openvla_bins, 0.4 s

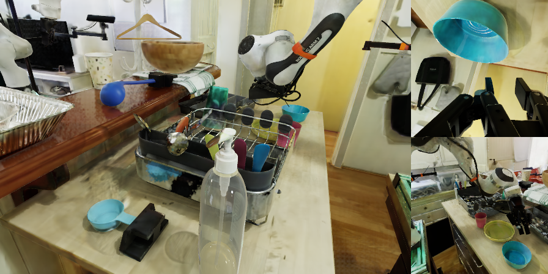R 328 -184 1029, 58 34 74, -78 -3 62, 29. Camera 390, 3 -90 -44

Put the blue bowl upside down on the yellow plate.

128 129 129 130 129 129 90
